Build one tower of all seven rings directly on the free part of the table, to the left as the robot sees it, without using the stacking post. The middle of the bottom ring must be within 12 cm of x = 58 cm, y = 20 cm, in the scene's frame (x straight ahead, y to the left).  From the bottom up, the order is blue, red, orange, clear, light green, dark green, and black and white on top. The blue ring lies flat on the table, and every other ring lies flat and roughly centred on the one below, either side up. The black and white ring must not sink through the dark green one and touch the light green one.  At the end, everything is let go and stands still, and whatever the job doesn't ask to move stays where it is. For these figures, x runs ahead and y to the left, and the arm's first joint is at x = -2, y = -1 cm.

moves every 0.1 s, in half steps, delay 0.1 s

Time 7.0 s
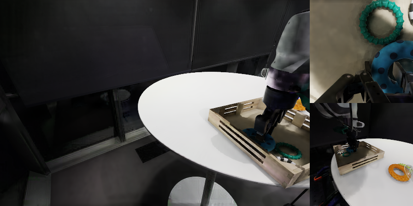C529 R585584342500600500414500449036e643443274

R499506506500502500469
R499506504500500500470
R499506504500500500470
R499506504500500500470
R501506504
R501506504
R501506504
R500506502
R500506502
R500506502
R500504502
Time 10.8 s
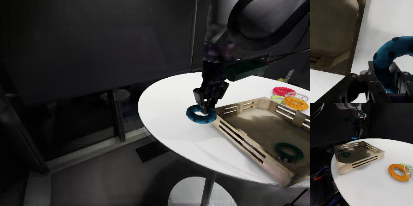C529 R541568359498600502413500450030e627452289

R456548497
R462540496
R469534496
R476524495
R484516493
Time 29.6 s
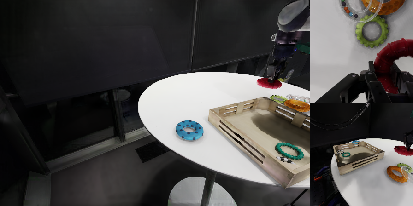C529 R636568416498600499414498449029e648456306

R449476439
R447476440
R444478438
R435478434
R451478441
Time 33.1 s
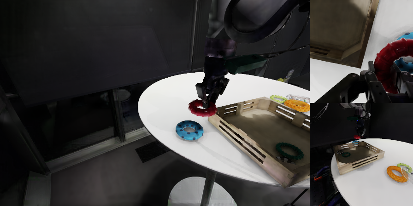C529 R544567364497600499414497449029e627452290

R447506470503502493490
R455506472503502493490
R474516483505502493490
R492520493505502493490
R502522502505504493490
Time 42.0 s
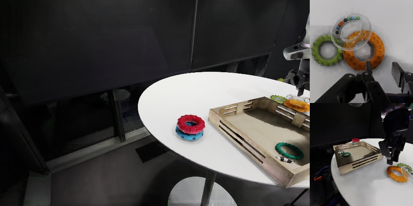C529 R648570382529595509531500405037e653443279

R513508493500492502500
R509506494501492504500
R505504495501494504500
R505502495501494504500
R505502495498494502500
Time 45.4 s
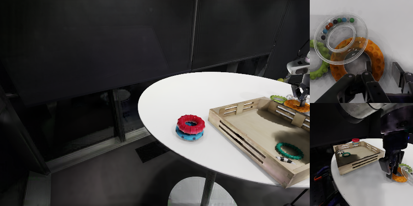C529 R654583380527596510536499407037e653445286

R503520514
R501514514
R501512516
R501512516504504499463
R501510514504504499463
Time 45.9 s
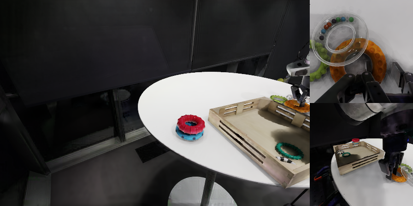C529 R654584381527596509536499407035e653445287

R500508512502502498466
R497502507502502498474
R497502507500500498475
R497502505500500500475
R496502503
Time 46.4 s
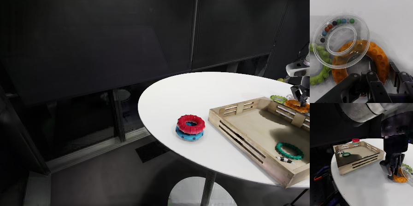C529 R655585382527596510535500406025e653446288

R496502503
R496502503
R496502503
R496502503
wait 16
R489498484
R477494470
R466492454
R459490439
R462472434
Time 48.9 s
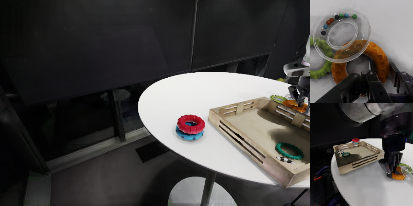C529 R651585381527596511536501407025e652446287

R471454437
R481414449
R490372463
R473370469
R453384469
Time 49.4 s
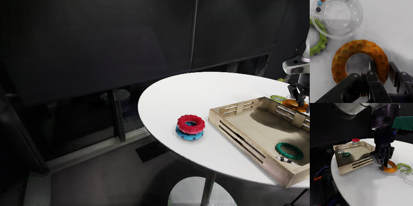C529 R644578375526596509534499406025e653443280

R436408468
R426438466
R422456469
R421468472
R445472481503504495490
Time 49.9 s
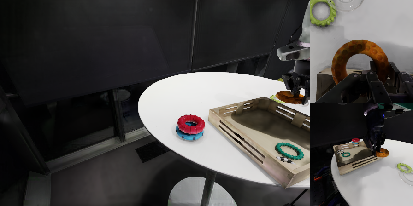C529 R629567370525596510536500407025e653441270

R446474485503504495490
R442476486501506496490
R429476484501506496490
R445478491501504496490
R441480490
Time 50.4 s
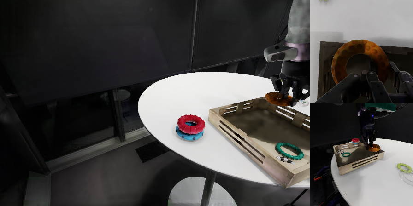C529 R615566365525596510536500407025e650441270

R437480491501504496490
R426480489501506496490
R443480491501506496490
R439480492504504497490
R435480493504504497490
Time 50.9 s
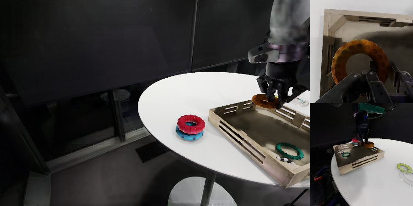C529 R601566362526596510536500407025e646442273

R426478489502504498490
R443478491501506496490
R439478492501506496490
R435480493503506495490
R423480492503504495490
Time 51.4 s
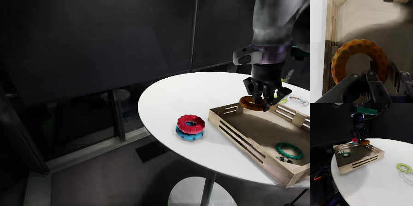C529 R587566358525596510536500407025e642443276

R442480494501504496490
R438480495501504496490
R434480495502506498490
R423478494504506497490
R440478496503506495490
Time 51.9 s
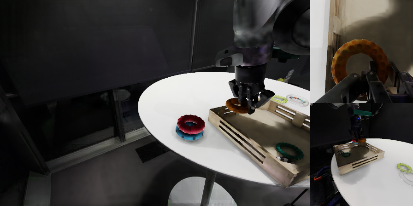C529 R573566355525596510537500407025e637445279

R438480495503504495490
R434480495501504496490
R423478495504504497490
R440478498504506497490
R436478497503506495490
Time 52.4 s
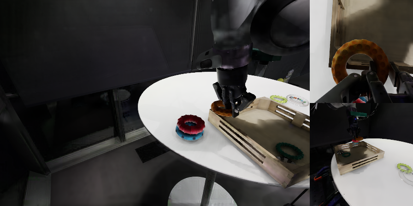C529 R559566351525596510537500407025e630448283

R432478498503506495490
R422476496503504495490
R439478500504504497490
R437480501504504497490
R438480505504506497490
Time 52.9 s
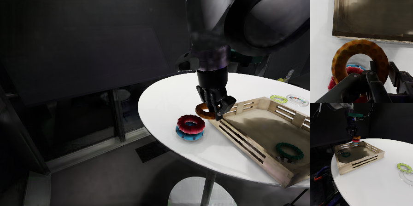C529 R545566348525596510537500407025e623452286

R438480505503506495490
R442480504503506495490
R461480510503504495490
R474488514505504497490
R485494515505504497490
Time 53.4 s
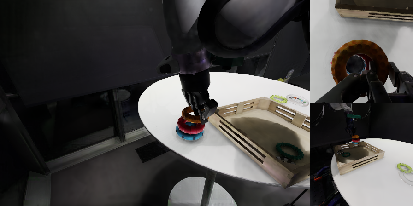C529 R533567345525596509537499407025e616457289

R491496516505506497490
R493496516505504497490
R493494518507504496490
R498488519507504496490
R502488520507504496490
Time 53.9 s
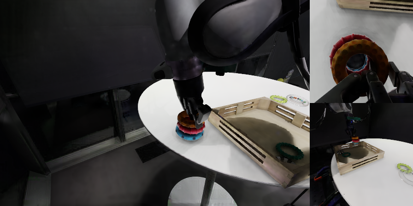C529 R530570344526596508536498407025e613459291

R504488522507504496490
R509492523507504496490
R509490523507502496490
R510490520507502496490
R510490520507502496490
R510490520507502496490
R510490520507502496490
R510490520507502496490
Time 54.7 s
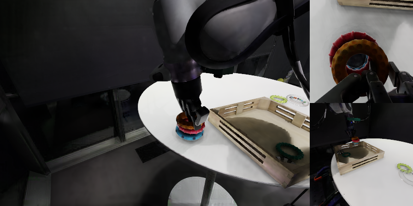C529 R529571344526596508535498407025e612460291

R508490519507502496490
R507488515
R506488509
R503488505
R502490502
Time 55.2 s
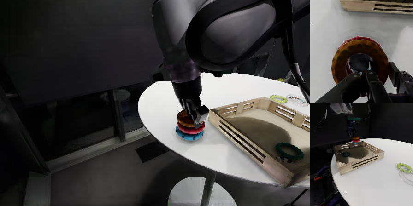C529 R530571347528596511535501406025e612461292

R502494498
R501496496
R501498496
R502498498
R504498499
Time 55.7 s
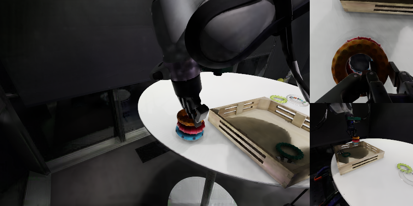C529 R530570347528596511535500406025e612461292

R504498499
R504498499
hold
hold
hold
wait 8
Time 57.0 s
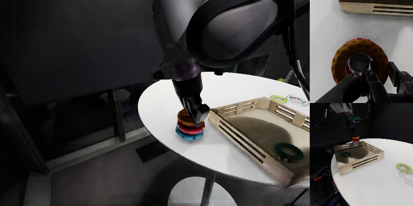C529 R531570346528595511535500406025e613460291

hold
R498504502
R498508502
R498512502
R498514502
R497512505
R495510505
R493508506501500504514
R491508506501500504513
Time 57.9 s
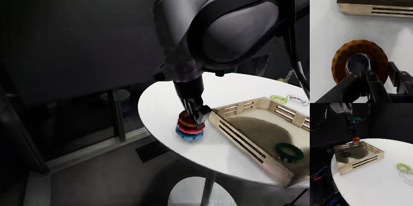C529 R532571346529595510535500406025e613460291

R491508506501500504513
R493506504500500502507
R495506503
R496506501
R496506501
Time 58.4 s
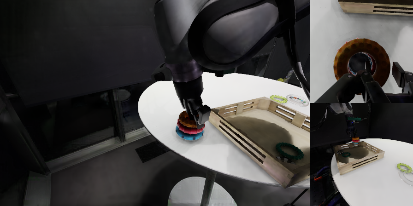C529 R531571347527596511535501406038e613460292

R498504500
R498504502
hold
hold
R498478502
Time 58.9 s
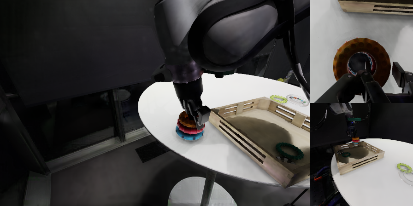C529 R531572347527596510535500406038e613460292

R496456503
R520430510500504502500
R548410517500510502500
R580424522499518504500
R600448520497522507500
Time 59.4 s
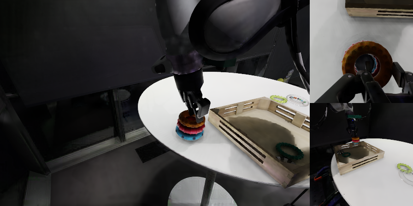C529 R532565350526596512532503405038e615459291

R612474518495526507500
R587488504497520507500
R582494501498520509500
R580496502498522511500
R591494506499526513500
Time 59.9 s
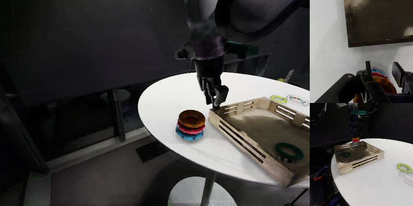C529 R547562357524597509519504402038e624453289

R574490503498520511500
R577488505500522510500
R579488506500522510500
R588490508500526512500
R570490504498520511500
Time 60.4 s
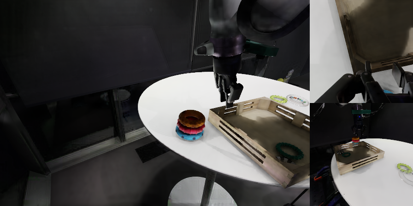C529 R561562362521598506505505400038e631449286

R573490505498522511500
R575490507499522513500
R584492511500526512500
R566490505500520510500
R568490504500520512500
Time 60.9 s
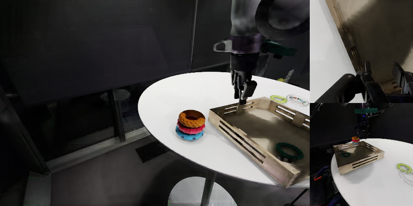C529 R575563367517598504490506401038e637446284

R569490506500522512500
R580490512501526514500
R564490505500520510500
R567490507500520512500
R567490509500522512500
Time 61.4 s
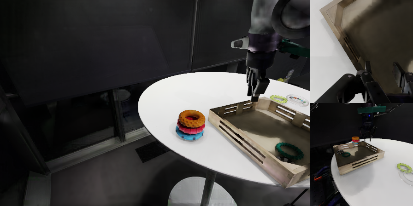C529 R589563372513599503476506403038e642445282

R577490515501524514500
R561488508500518512500
R563488509500518512500
R566490511500520512500
R577490515501522514500
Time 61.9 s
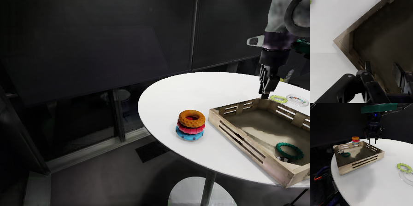C529 R601564377508600503462506408038e646444280

R559490510500516512500
R562490512500516512500
R564490513500516512500
R573490518501520514500
R557490511500514512500
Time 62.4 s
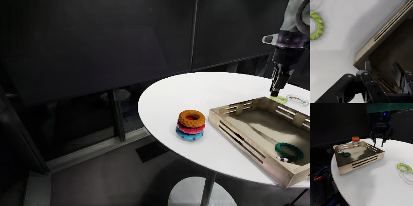C529 R615564382504600503449505414038e649444280

R560490512500514512500
R562490516501516514500
R572490520501518516500
R556490515502512512500
R559490516502514512500
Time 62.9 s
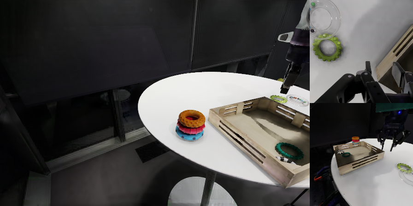C529 R629565387499600504437502423038e652444281

R559492520502516512500
R568494525503518514500
R555494519500512512500
R558496525500514512500
R559498531500516512500
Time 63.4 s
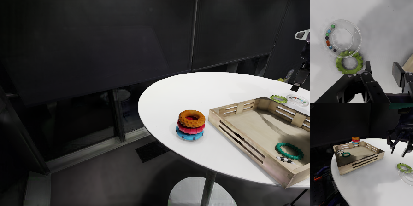C529 R642564390495600505427500432038e654444282

R570498541503518514500
R552498536502512512500
R555502538502512510500
R550502537502512510500
R549502537502512510500
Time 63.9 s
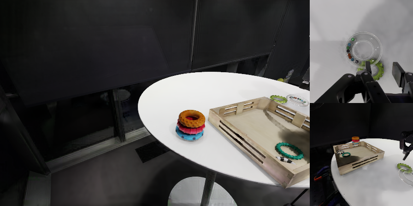C529 R655565395491599507418497442038e656444284

R546502535502510510500
R537502531502508510500
R526506527502504508500
R515508523501500506500
R510510520501496506500
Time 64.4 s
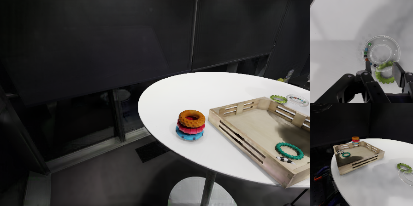C529 R664566398489599509413494450038e658446288

R506510519501496506500
R508510519503496505500
R508510519503496504500
R510508518503496504500
R505504515501494504500
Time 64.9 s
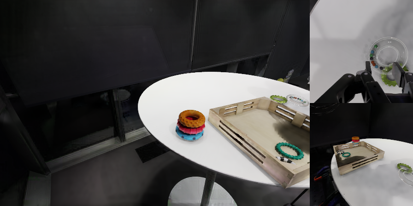C529 R666569400488599509413494451038e658447290

R501500514501494504500
R497496513501494504500
R494494511501494506500
R494494511501494506500
R494494509501494506500
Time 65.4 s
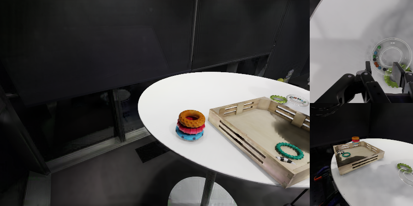C529 R667570400488599509413494451038e658447292

R495496507
R496498503
hold
hold
hold
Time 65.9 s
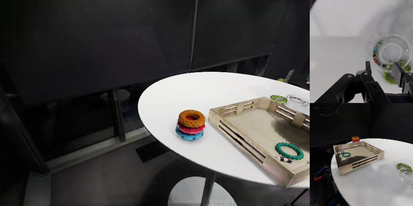C529 R667569402486599510414493449038e658448292

hold
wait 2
R498518500
R496538503500500498500
R495554503
R493558508
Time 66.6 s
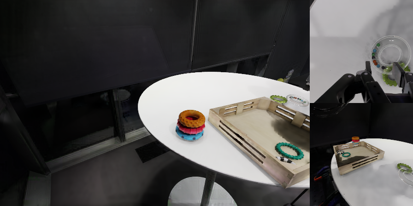C529 R666571401485599508414491449038e658448294

R492554510
R490546510
R490530510
R492522510
R492518510
